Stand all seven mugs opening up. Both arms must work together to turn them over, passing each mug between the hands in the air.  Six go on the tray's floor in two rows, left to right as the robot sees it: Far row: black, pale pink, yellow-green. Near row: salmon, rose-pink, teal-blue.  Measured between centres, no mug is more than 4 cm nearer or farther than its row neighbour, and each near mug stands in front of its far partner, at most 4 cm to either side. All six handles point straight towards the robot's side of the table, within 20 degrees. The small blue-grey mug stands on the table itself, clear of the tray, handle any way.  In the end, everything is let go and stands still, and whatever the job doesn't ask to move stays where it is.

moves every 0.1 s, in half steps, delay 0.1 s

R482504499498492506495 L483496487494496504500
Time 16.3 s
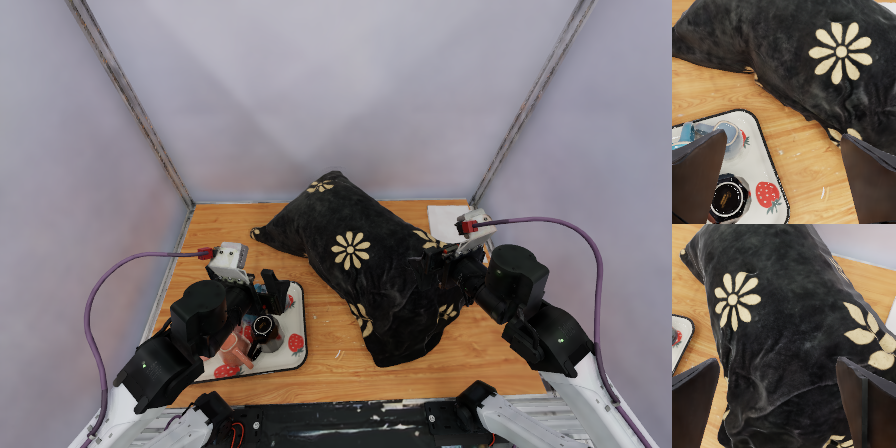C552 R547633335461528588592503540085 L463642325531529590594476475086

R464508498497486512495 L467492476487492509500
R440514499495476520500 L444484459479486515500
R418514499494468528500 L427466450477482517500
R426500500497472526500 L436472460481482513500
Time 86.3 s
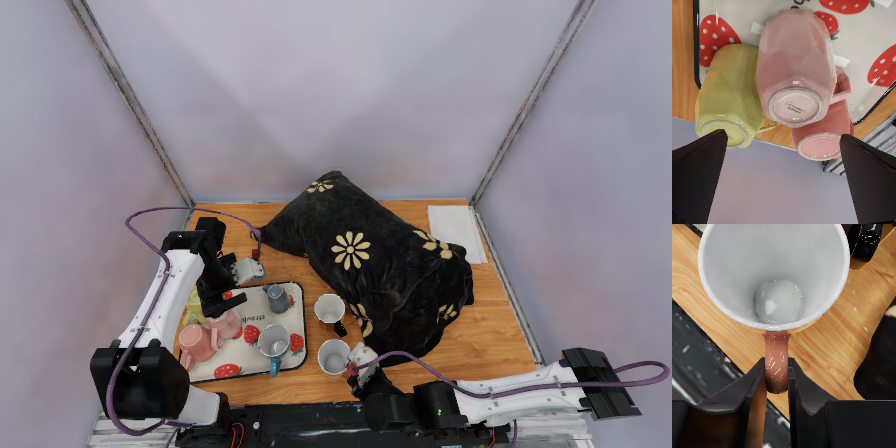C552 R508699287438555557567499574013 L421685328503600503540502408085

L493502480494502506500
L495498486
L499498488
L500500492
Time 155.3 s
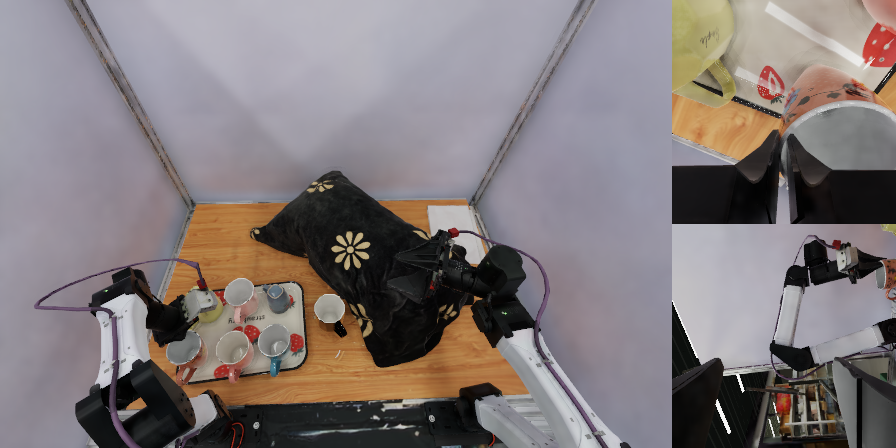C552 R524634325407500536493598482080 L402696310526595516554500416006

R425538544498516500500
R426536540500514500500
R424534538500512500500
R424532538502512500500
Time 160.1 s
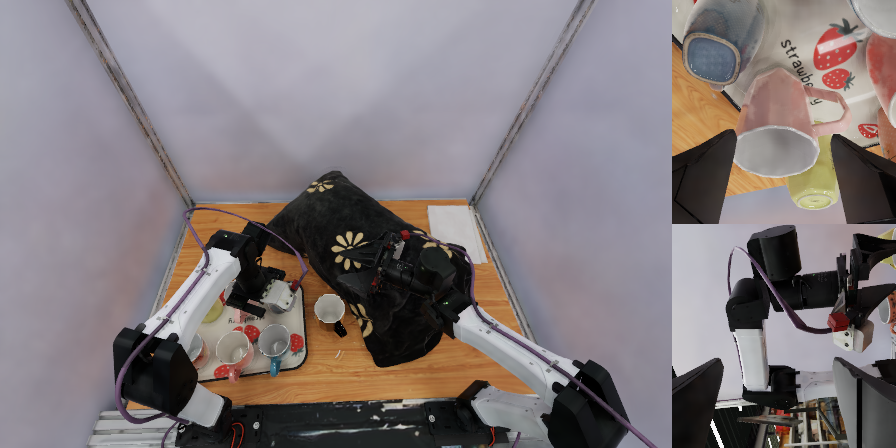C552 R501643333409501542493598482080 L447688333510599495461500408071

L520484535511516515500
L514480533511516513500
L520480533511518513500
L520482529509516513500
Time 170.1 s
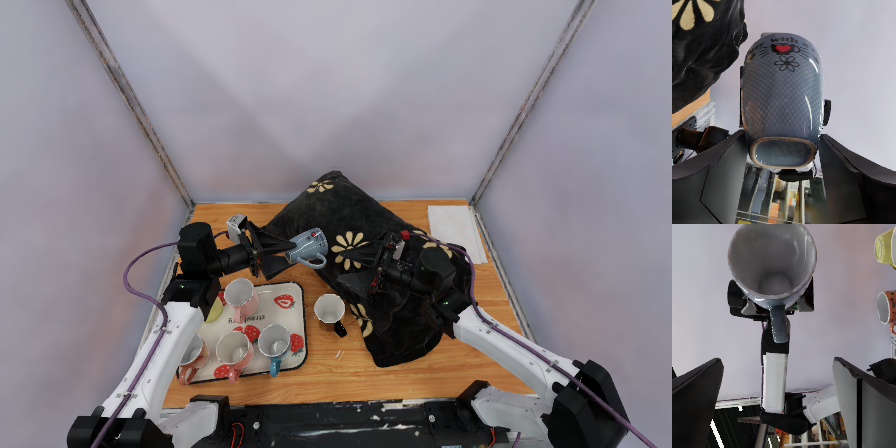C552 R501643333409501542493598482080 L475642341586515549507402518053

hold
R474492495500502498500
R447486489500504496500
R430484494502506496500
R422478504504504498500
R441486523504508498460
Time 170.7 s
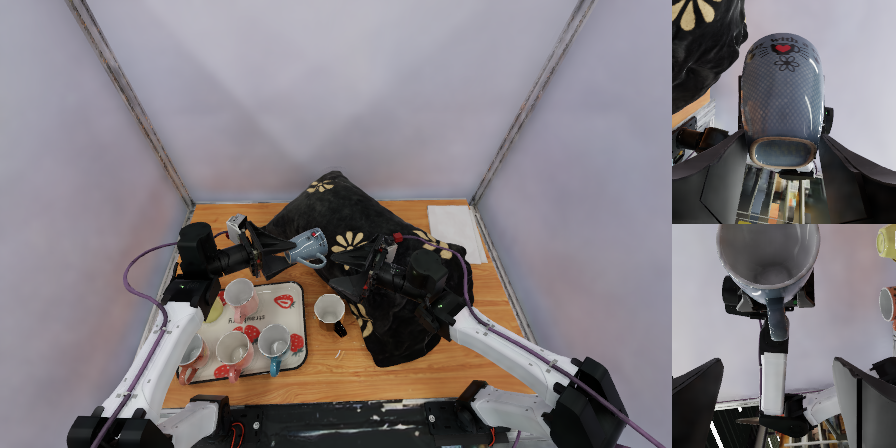C552 R493642330409502541494598482080 L475642341586515550508402517053

R456494530502508498460
R471492522504506498472
R475486513
R480484507506500500460
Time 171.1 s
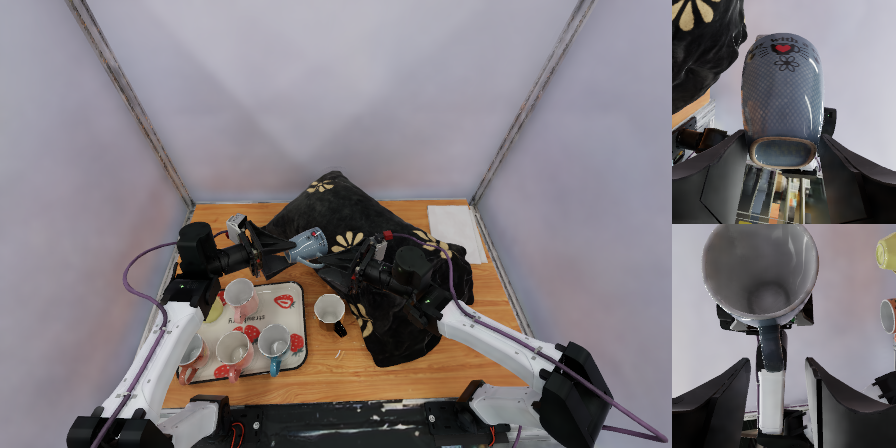C552 R489643333411504545495598481040 L475641341586515550508402517053

R482486503504500500460
R482488503504498500475
R482488503504498500488
R482486501504498500488
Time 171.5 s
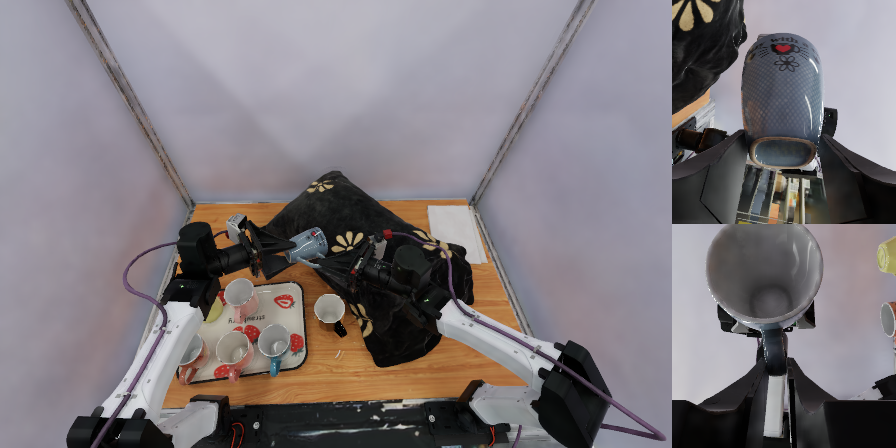C552 R488643334411504545495598482013 L474641341585515550507402517053

R484488501504498502488
R490490497 L504502498500502500533
R492490496 L506504494500504500533
R492490494 L506502494500506500531
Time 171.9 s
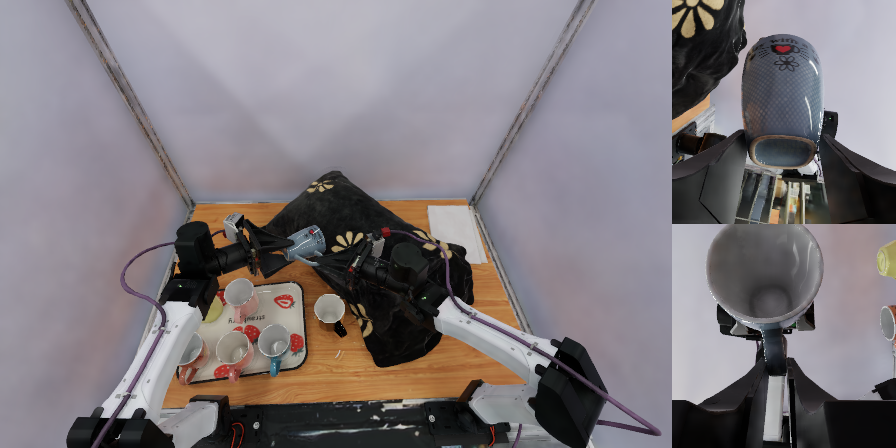C552 R487643334411505545496598482013 L474641342585515551507402517082

R502482498 L502504496
R510474503506502506490 L498504500
R510476505506502506490 L498506502
R508480502504502504490 L498506502
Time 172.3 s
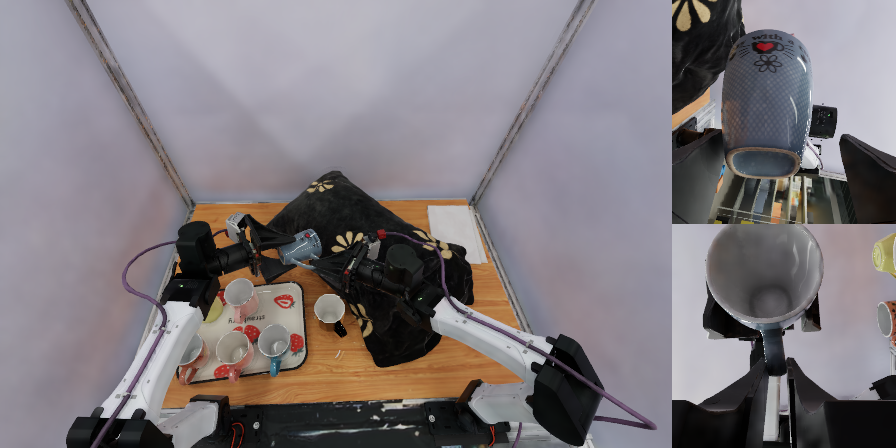C552 R486644334410506544497598481013 L475640341586514549508402516084

R508480500504502504490 L471502488
R508480500504502504490 L445498475
R508484500 L449498475
R506484500 L444494461
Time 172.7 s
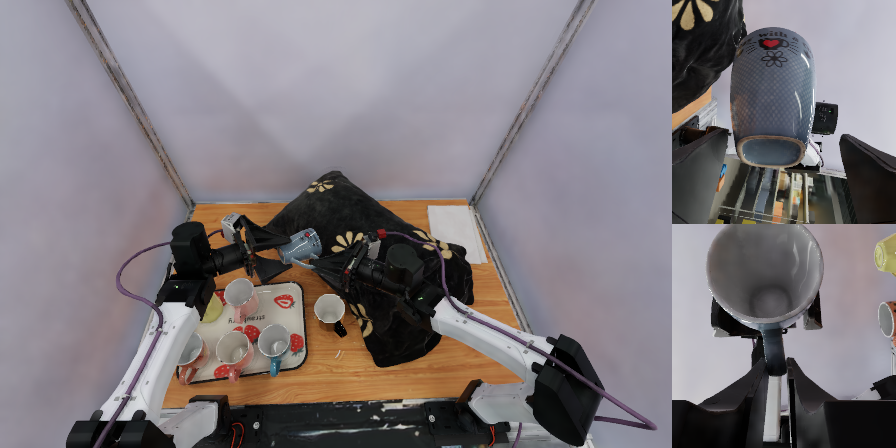C552 R486643334410505544496598482013 L468640339585514551508401514084

R506488500 L445494451494504498500
R502494500543500480490 L446510459494510508500
R502498500584498459490 L453526473493514516500
R500502500621498441490 L465550480492524528500
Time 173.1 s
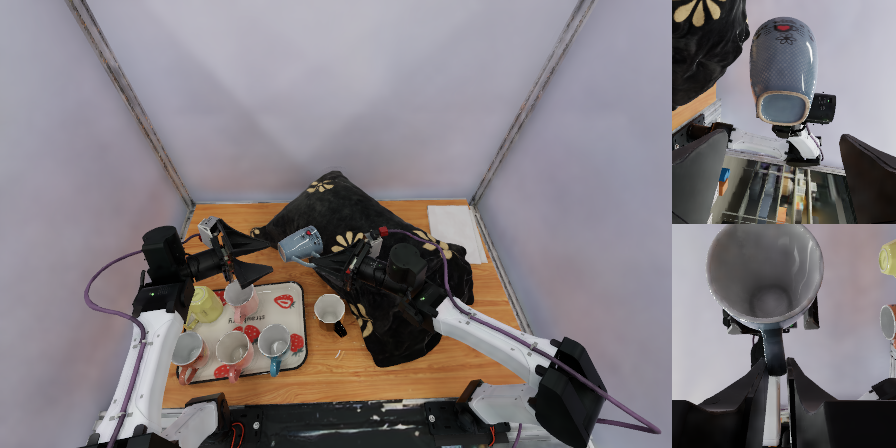C552 R486640334410502544500600496013 L460637336584516551512401511084

R502510500638500427490 L465578484488530535500
R502524500645500420490 L457596480486530539500
R498534500647502414490 L456598470486532541500
R503556476606502424490 L456596462487532545500
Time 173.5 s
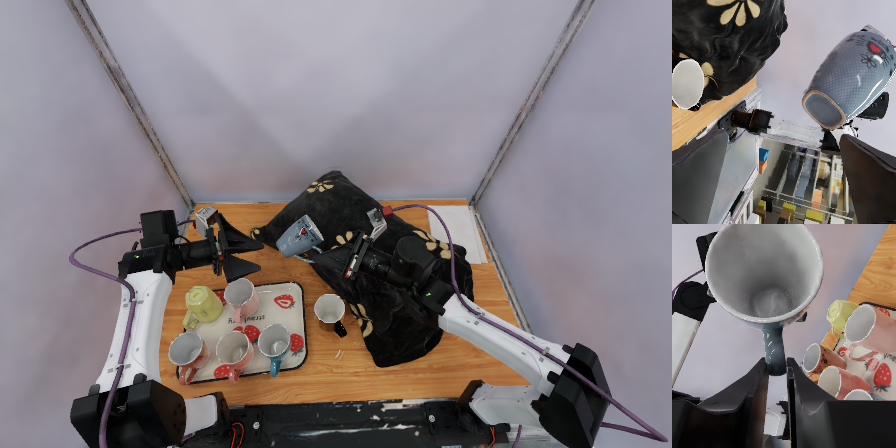C552 R487637334411497545531570565013 L453648339586534539534406507084

R509576452566502436490 L454590459489532547500
R520592435531502448490 L458580460489530545500
R526610429513504451490 L460570464490526540500
R528628431503506452490 L462562466488524535500
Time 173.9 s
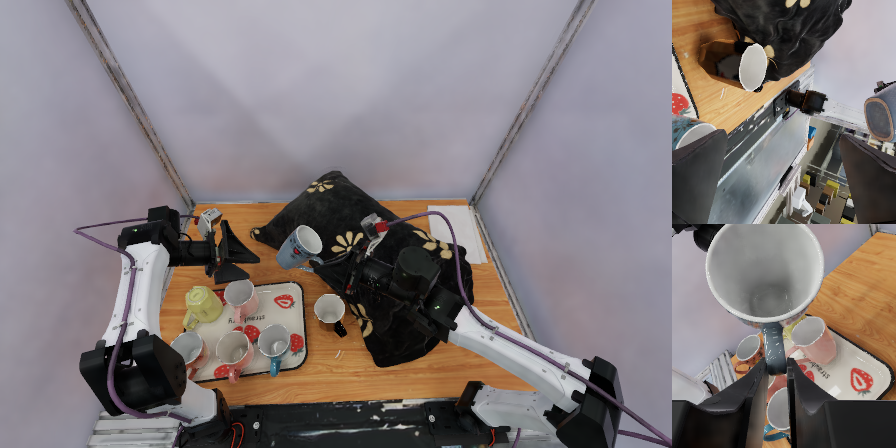C552 R489638326410501545540546579013 L448657338582550529552415500084

R517618455496506458490 L472546470487516525500
R519618455494508458490 L469544474485514525500
R521616453494508458490 L467546476485514525500
R526624435496508456490 L463550480486516529500
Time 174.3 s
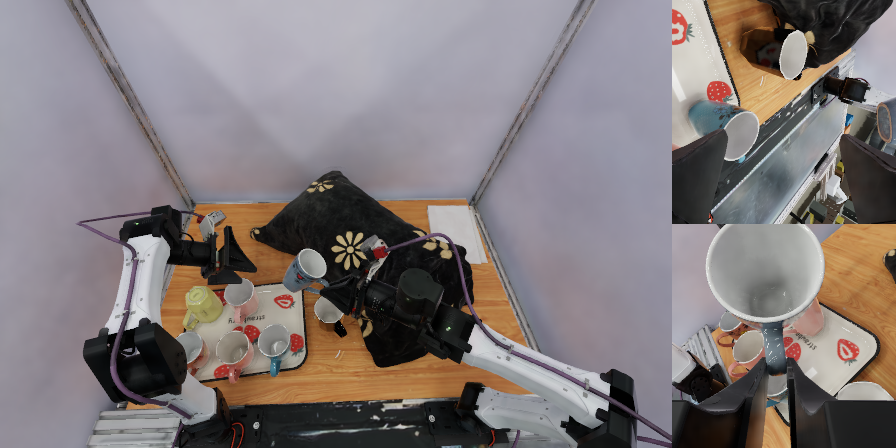C552 R492648316413512547548538579013 L443663338575562523564424493084

R523608447496506462490 L471542478485512521500
R525606451496508462490 L471542476485514523500
R529608454496510460490 L469542476485514525500
R533620440496510456490 L465548478484516529500
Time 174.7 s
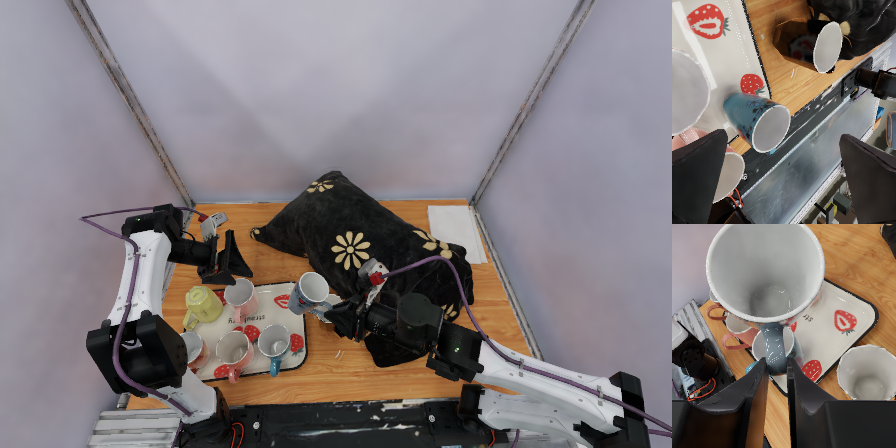C552 R495654307415520548552533579013 L439668338569570519573432488084

R527608449496506460490 L473540476483512521500
R531610454498508460490 L471538476485514523500
R534612456500512458490 L467536476485516525500
R541622442501512454490 L463538478486518529500
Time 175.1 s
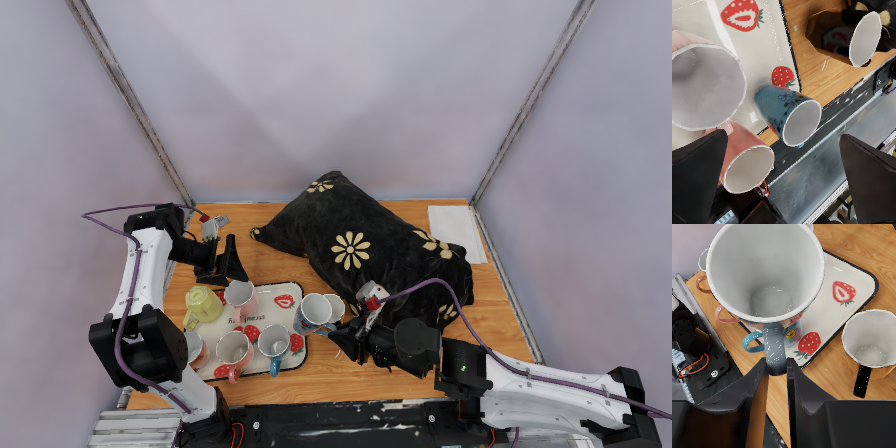C552 R497660300417527550556527578013 L435672338562577517578440484084

R535606452500508460490 L473532476485514523500
R536612466500512458490 L469532474483514523500
R537622476502516456490 L463530476484516527500
R538636468503516452490 L457532478486518531500
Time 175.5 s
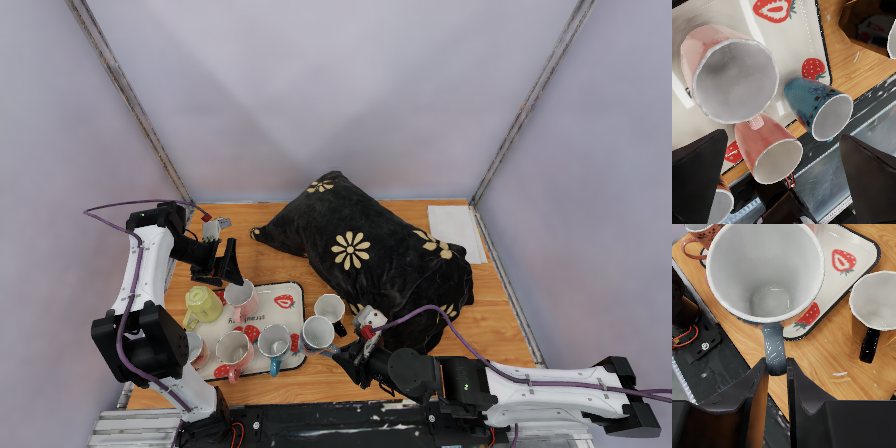C552 R499667292421534551559521578013 L430675339553584513584450478084

R534656472503512448490 L451532475484520533500
R533666490505512446490 L449530475484520533500
R534666506507514446490 L445528479486520533500
R532628508506512458490 L459522476485514525500
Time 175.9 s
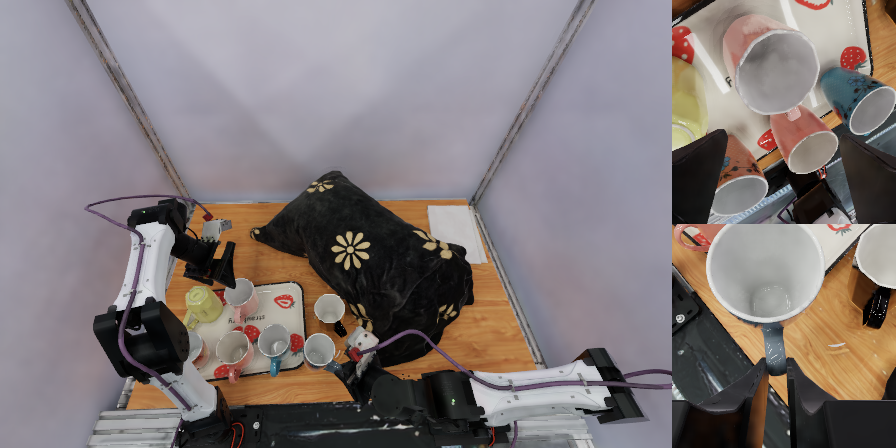C552 R500683288429547552563509577013 L423679339541591510588464470084

R528616506506510470490 L449522475484518529500
R524608503505508480490 L441524479486520535500
R522598501505506482490 L447522479486518531500
R522580501503504482490 L445524481486518533500
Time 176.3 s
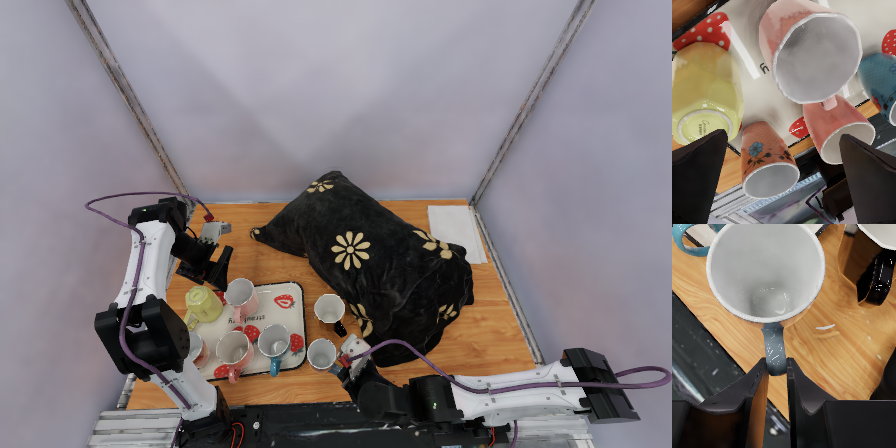C552 R501695288434551554565504576013 L417681339529596507590476463084

R522554501503504486490 L445522483488518533500
R520540501503504488490 L445524483488518533500
R524544501503504484490 L459520482487512525500
R528548502503504482490 L463520478485510521500
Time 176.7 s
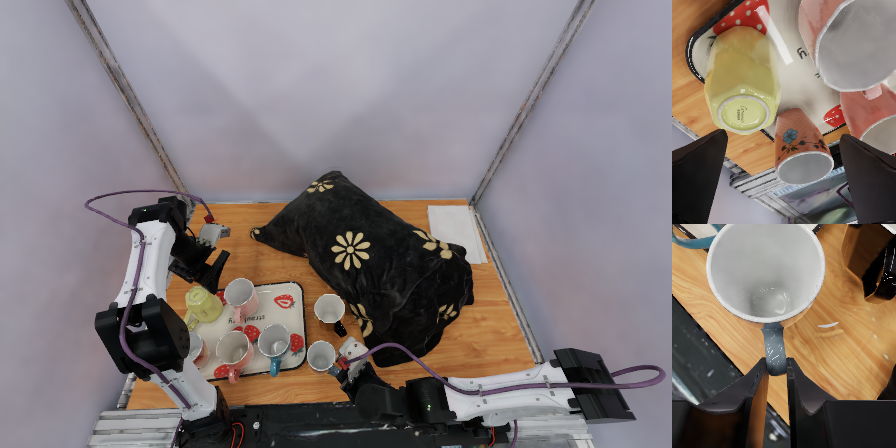C552 R500696288433550554565505575013 L410682340516599507589489456084

R528548502503504482490 L469522476485510519500
R528546502503504482490 L471522474483510517500
R522534499503502484490 L473524474483508517500
R514518501503502490490 L476526471483506515500
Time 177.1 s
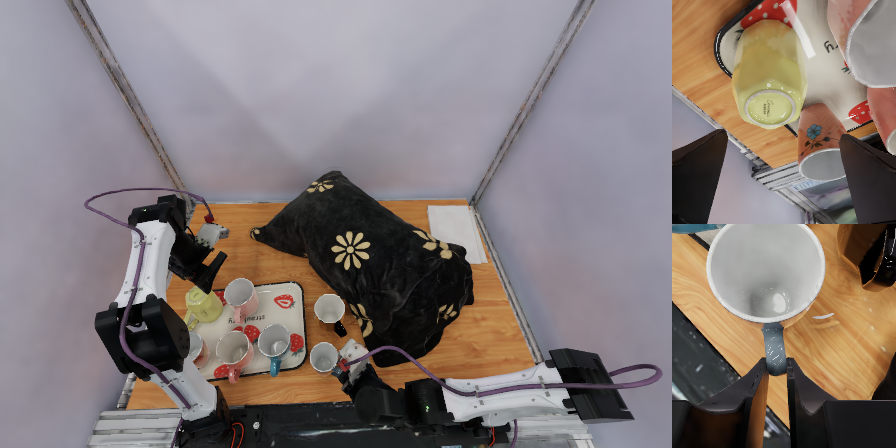C552 R503701288436554556566501575013 L406682341508599507587496452084

R510508503502502494490 L476526469481506515500
R506504502 L476526469483506515500
R504504500 L482520469483504511500
R502504500 L488520469483502509500
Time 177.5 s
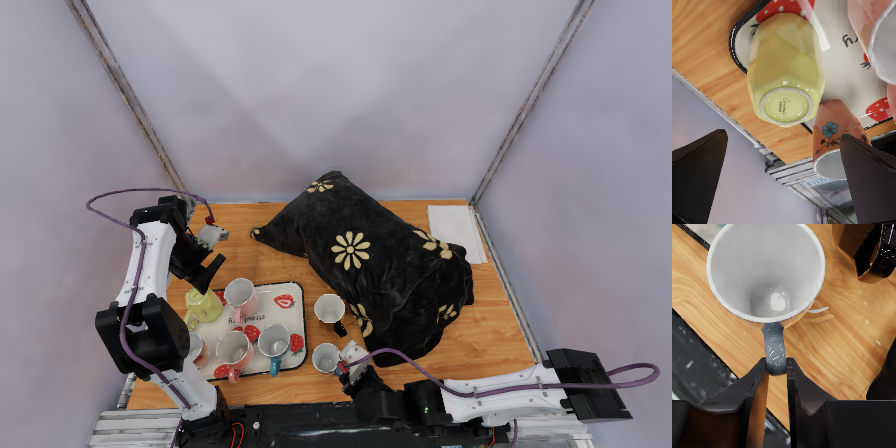C552 R504701288438554557567499574013 L403684341503600507586501449084

L492516467484500505500
L496516468484500505500
L498516466484500503500
L498516466482498503500
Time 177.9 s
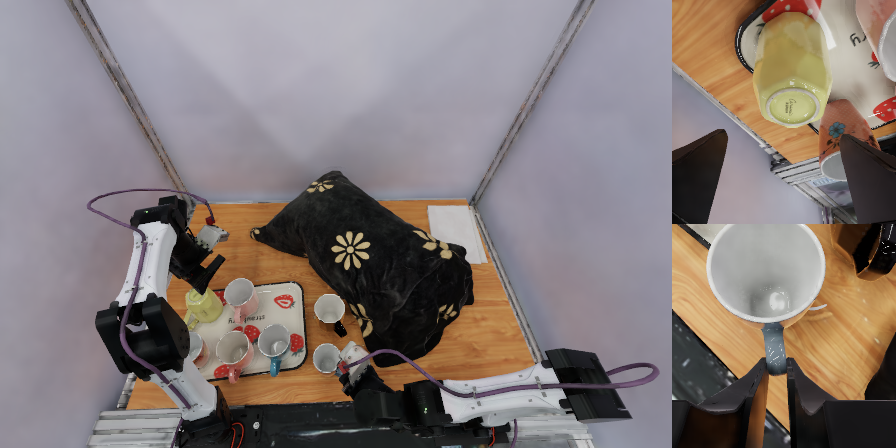C552 R504702288438555557567499574013 L403684341502600506585502448084

L500512468484498503500
L499504478490498501500
L501504482492498500500
L503502488
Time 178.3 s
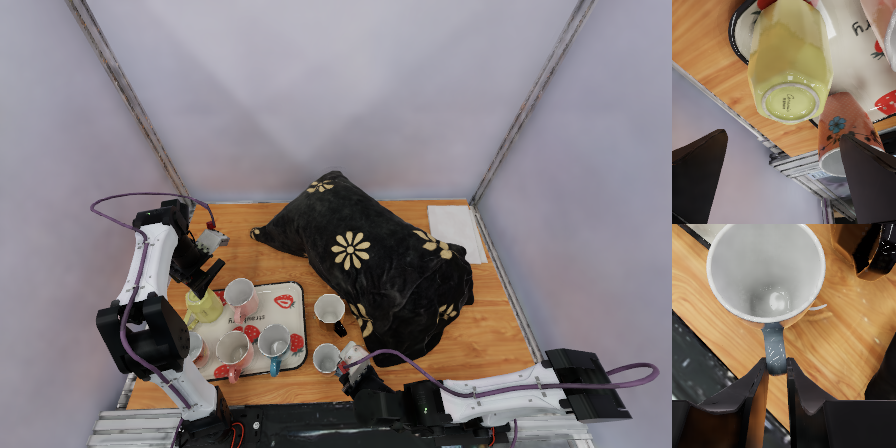C552 R504702288438555557567499574013 L402686338500600501585500448084

L502500494
hold
hold
hold
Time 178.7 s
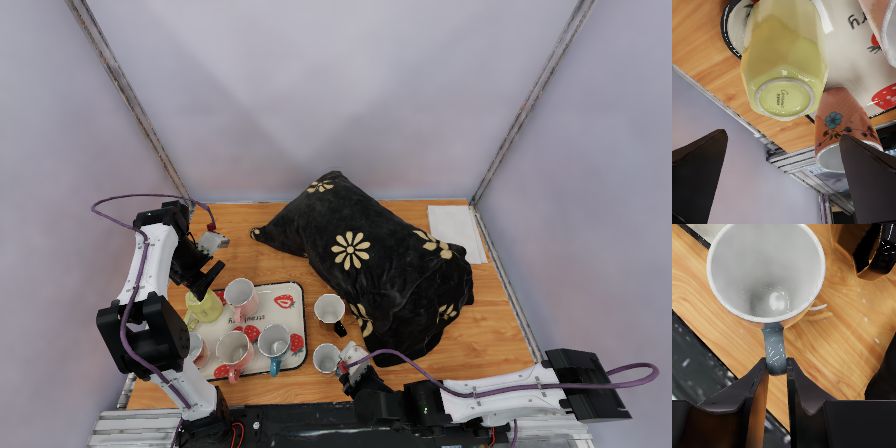C552 R504702288438555557567499574013 L402686338501600500585500448084

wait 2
R504518498 L502528502
R508538498 L502558504
R508546498 L502574504
R504544498 L499570514506500502500
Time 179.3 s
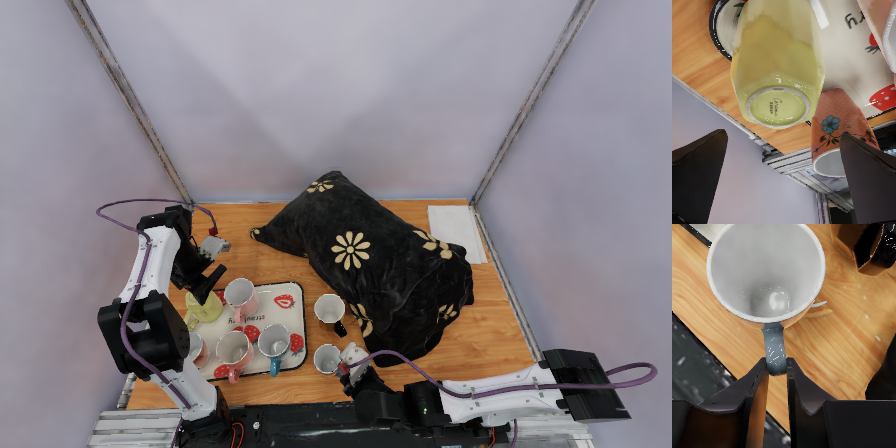C552 R506707288440556557567497574013 L403692335502600495586496449084

R492522498500498506490 L497550524512500503500
R494516498 L495540526512502503500
R500516496498498502528 L497528524512502503500
R504514496498498500528 L497520522510502503500
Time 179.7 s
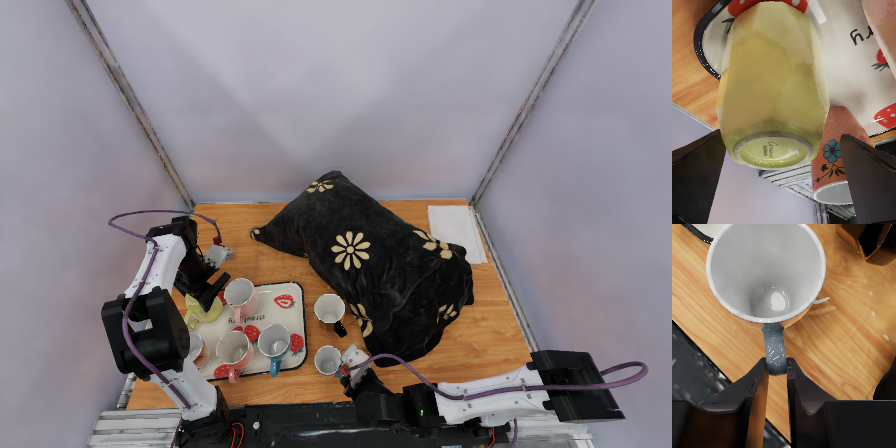C552 R504708289438554557568499574014 L403699336501600497586497449084

R506514496498498498525 L497512518508502502460
R508516496 L499506516506502502460
R510516497498498494500 L499506512504502500460
R508516496498498494500 L501506512504502500460
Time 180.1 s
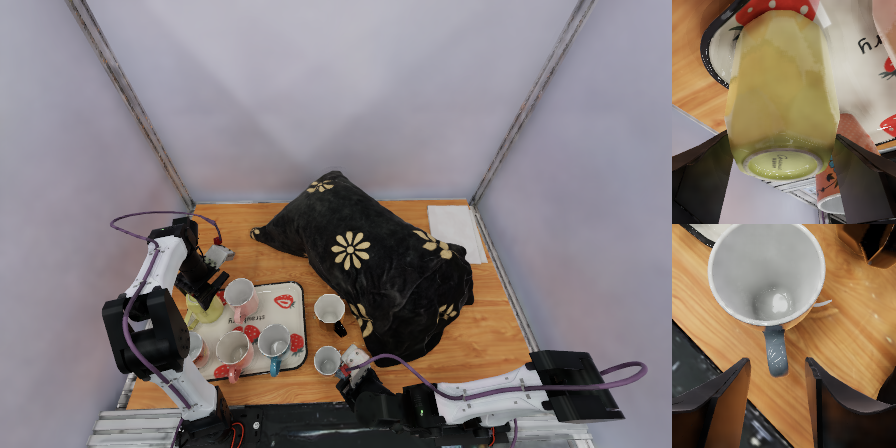C552 R504708289438553557568500574040 L402700336500600498586499449072

R506510496 L501506512504502500460
R504508496 L501504510504502500460
R515496487498498498515 L502504508
R525484475498498498515 L502504508
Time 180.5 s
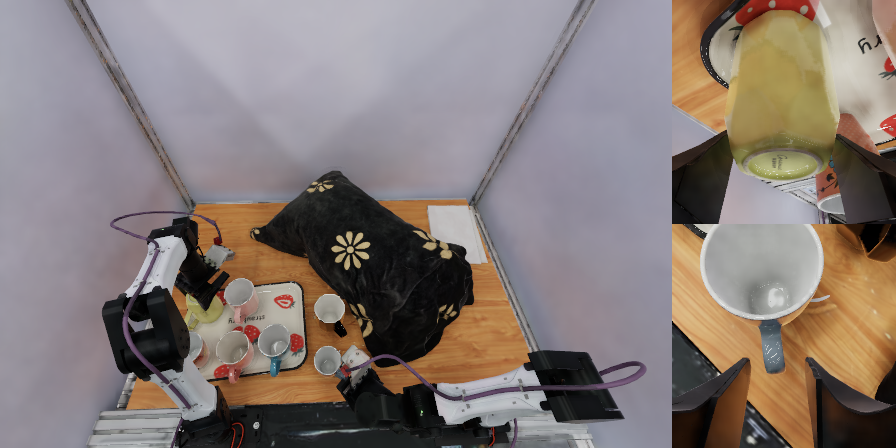C552 R505709289438554557568499574044 L402700336500600498586499449072

R540460464498498502511 L502504508
R548438461498500506500 L502504508
R543446478500506504500 L502504508
R532422494493508514500 L502474508
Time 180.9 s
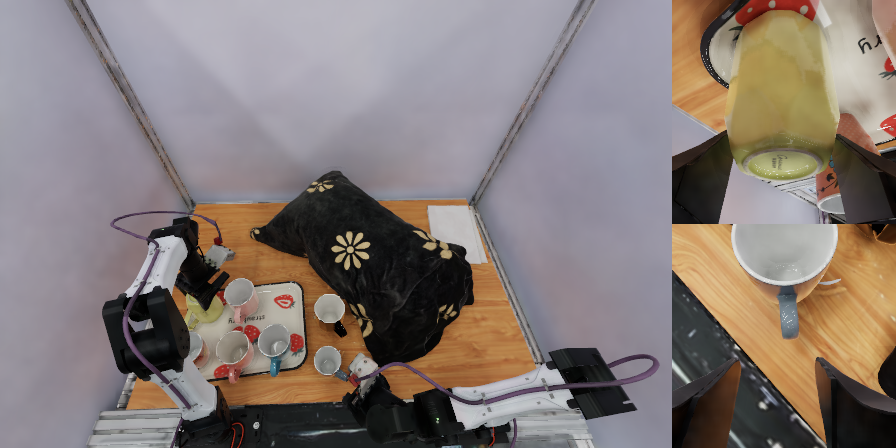C552 R510703281433553552563503577054 L402700336500600498586499449072

R522392505487510525500 L500446508
R509360525482508541525 L500402508506500498490
R498346538477506551525 L500362506510500497490
R490368572475504547518 L500342494521498489490
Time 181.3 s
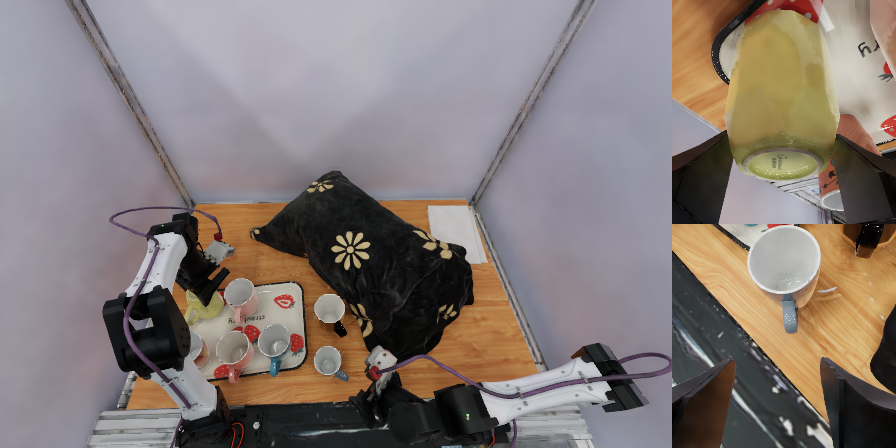C552 R511686284427544552565521573079 L402693341500600504585502448072

R483390587476498543500 L503344476527498481490
R473396595478490545500 L510350462531498476490
R459384590479482553500 L510344459539498474490
R450378569483476555500 L522356465541500478490
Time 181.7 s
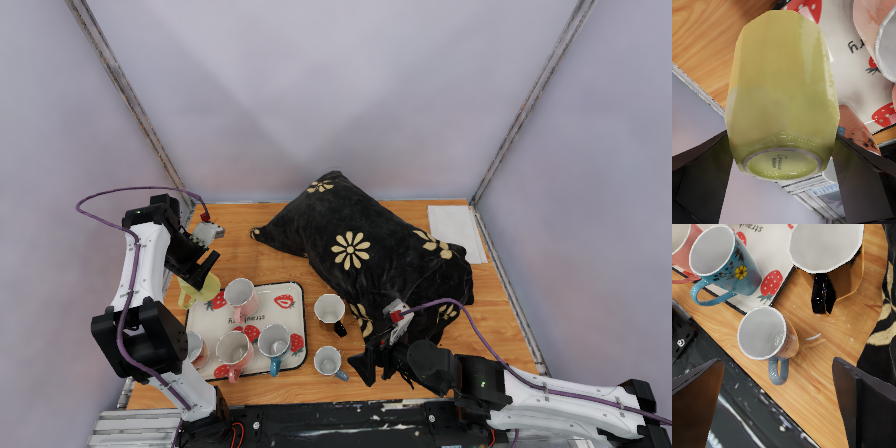C552 R513676303426539555568542560079 L402677342508598517586501450072

R447376553489472553500 L538378468541502480490
R450380541491472552500 L548398471537502480490
R461396524496476544500 L541420476529502484490
R466390534498482544500 L547432477529500484490
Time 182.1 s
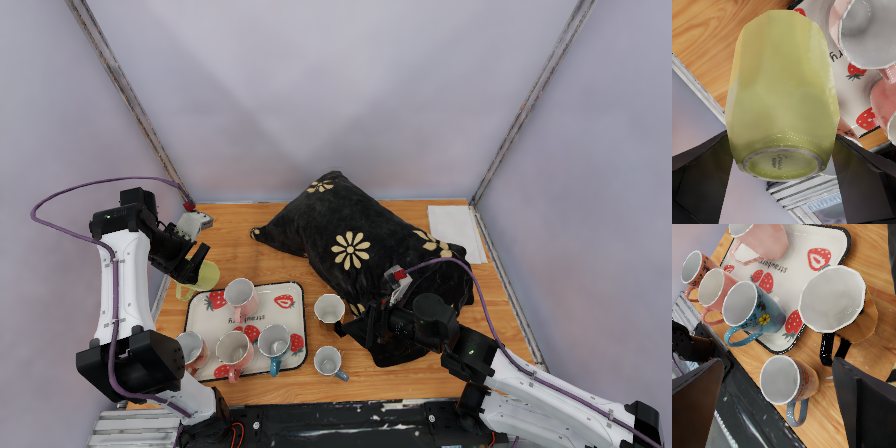C552 R507666315417529547555560558079 L407664340517593534586503449072

R468390540498486544500 L555440477529498484490
R471384558495490546500 L567442476535498482490
R477396547498492540500 L557444483533496484490
R478394545500490540500 L563442491537498484490
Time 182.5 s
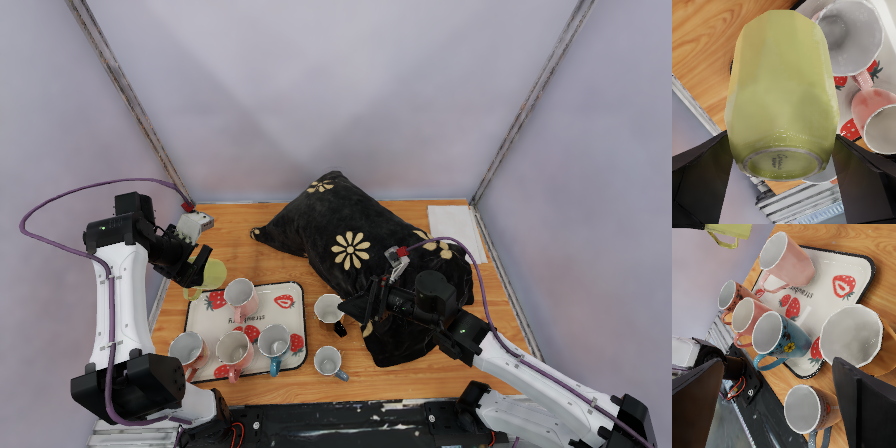C552 R504660323414521546546570554079 L413661337521589541586503449072

R477392547500490542500 L564442498539498482490
R477386563498492544500 L572446498539498480490
R483398549500494538500 L562446499535498484490
R489414523469494546500 L570438500541496482490
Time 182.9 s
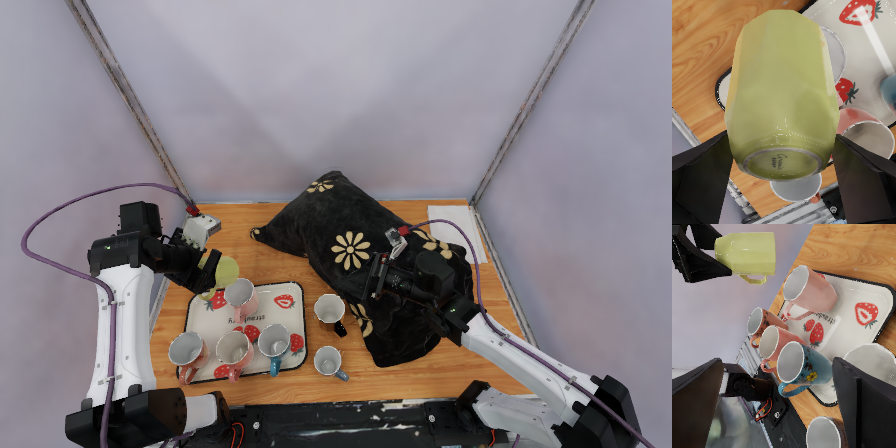C552 R502653333412512545536580549079 L422659335526583550586503450072

R494428500439496555500 L578434502547496481490
R496438496431496554500 L574438502545496478490
R498452496415498557500 L580428502549496477490
R498464496403498561500 L580422508553494475490
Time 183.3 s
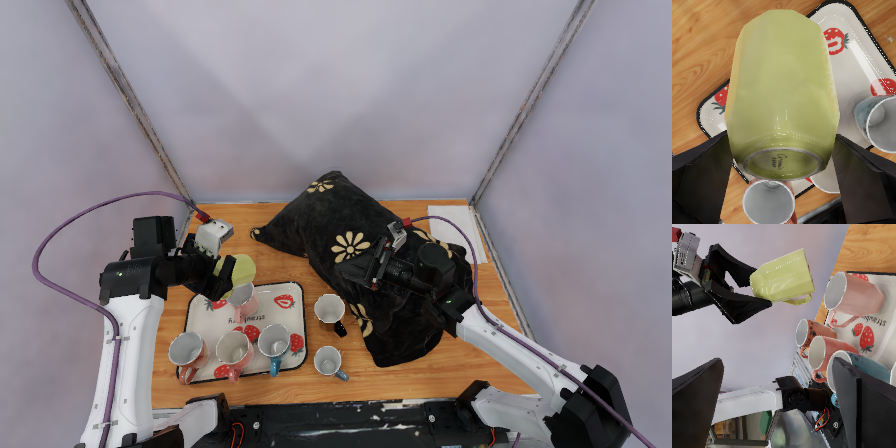C552 R500646333410505544516596522079 L433656333531573560587504450072

R500474496409498553500 L571428512549494479490
R502476498438498539500 L572424510551492479490
R504472500467498526500 L567418516555488479490
R504470498487498517500 L555422519553486481490
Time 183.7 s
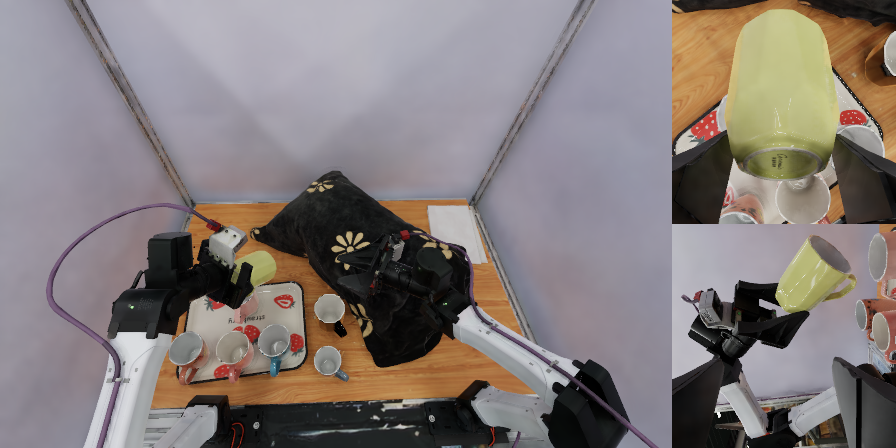C552 R500646333410505543498599484079 L447654330539561569585504448072

R504474498497498512500 L557414517555486477490
R504480498502498508500 L551406523555482475490
R504482498504498506500 L551404525555482475490
R504486498504498504500 L531406526547482479490
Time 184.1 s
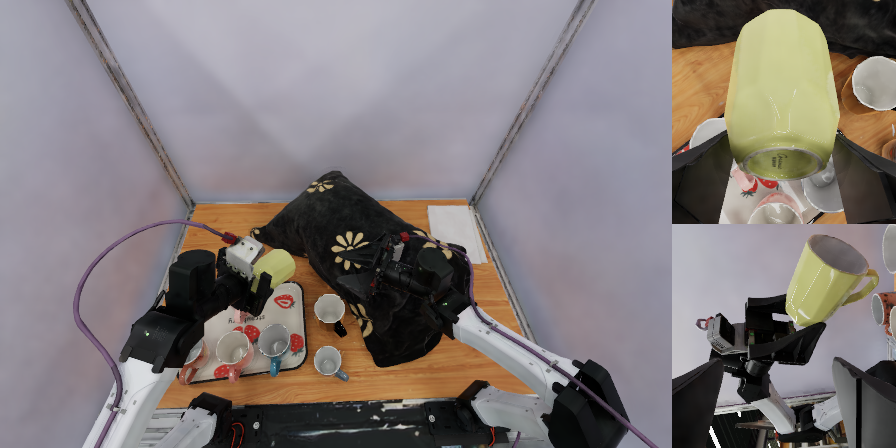C552 R500644333410503543494598481079 L459653328544549575585505447072

R502490498 L516404529545480478490
R500492498 L508406529545480478490
R500496498 L511410523543482478490
L515410517541486478490
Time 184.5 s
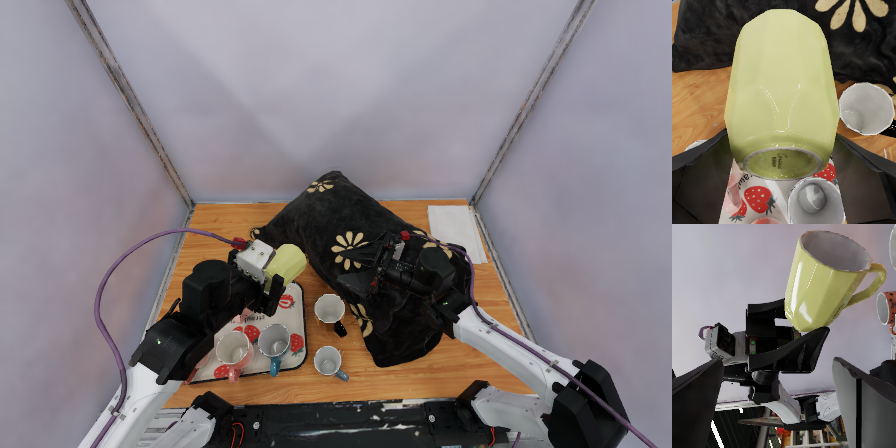C552 R500644333409502542493598482079 L464652329544541580586507449072

L509406519539486478490
L505406520539484478490
L503408518537486478490
L503410514535486478490
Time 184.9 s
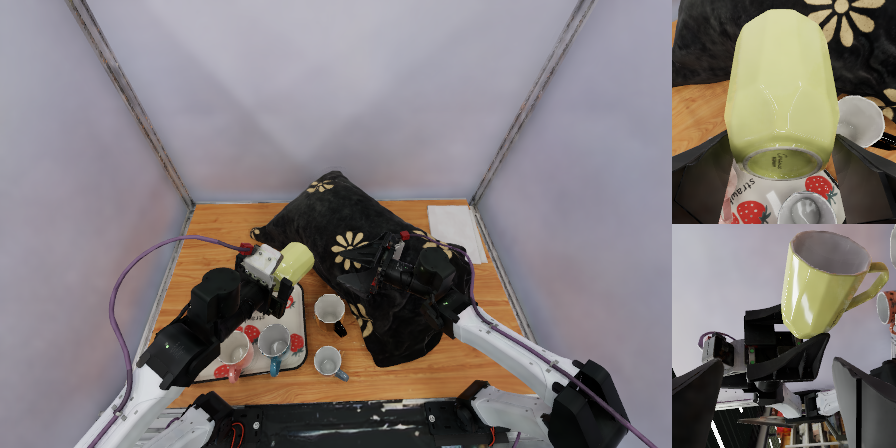C552 R500644333409502542493598482079 L468650329544536582586509450072

L501410514535486476490
L495410514512474437490
L491412516490464397490
L487412515469456364490
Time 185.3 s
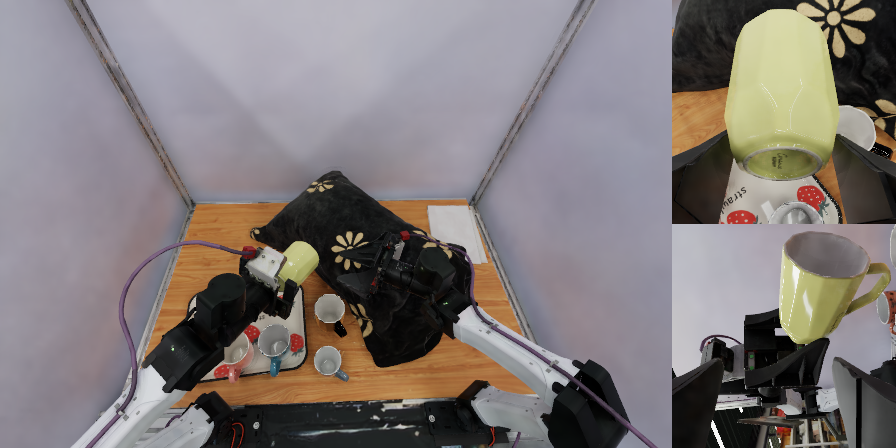C552 R500644333409502542493598482079 L470650329543532584589496455072

L491414512460454346490
L502416506457456337490
L510414501455460331490
L510410501455460329490
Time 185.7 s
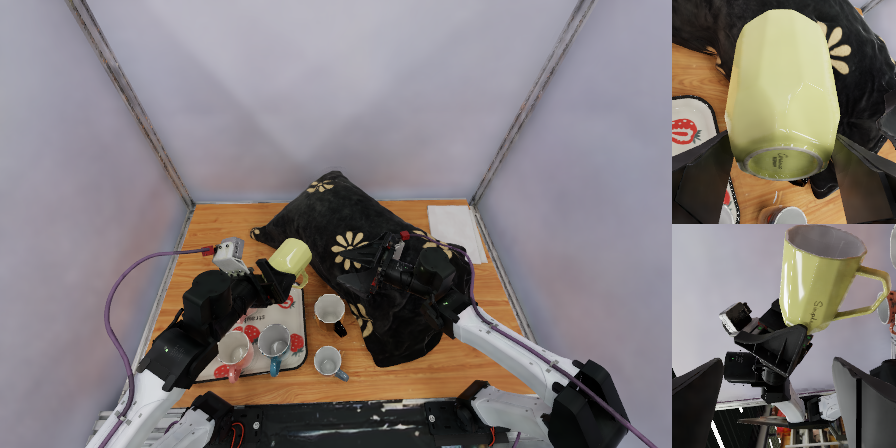C552 R500644333409502542493598482079 L467651330539532586574433492072

L506406502455458329490
L504402504475470370490
L502398504497480412490
L498398508513488447490
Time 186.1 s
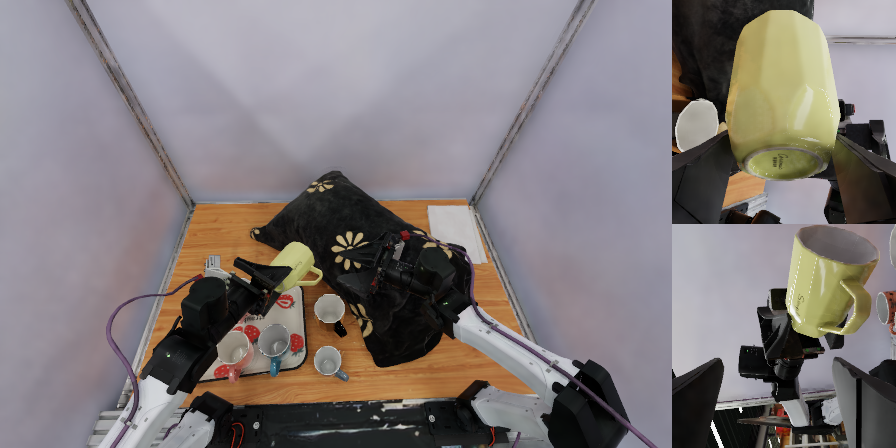C552 R500644333409502542493598482079 L468652330540533585524406526072

L496402508522492465490
L494410506525494475490
L492412504527496479490
L492418504527496483490
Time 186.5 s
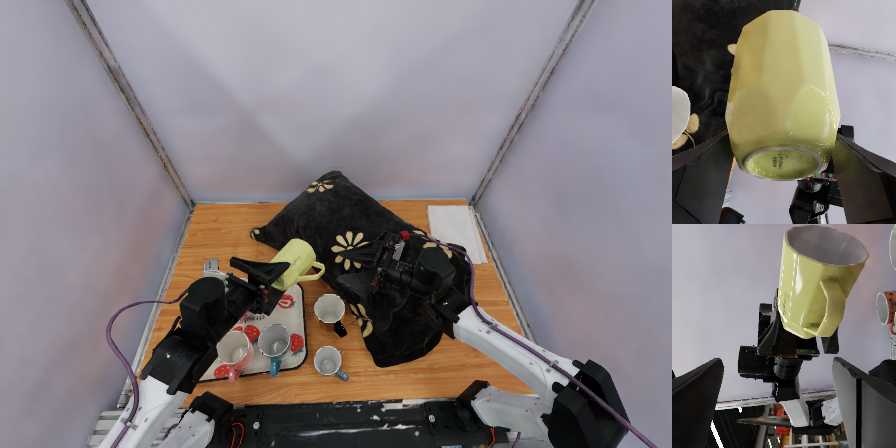C552 R500644333409502542493598482079 L468647330541528587512404525072

L494432504523496489490
L498450504516498495490
L500466504510500499490
L500476502508500500490
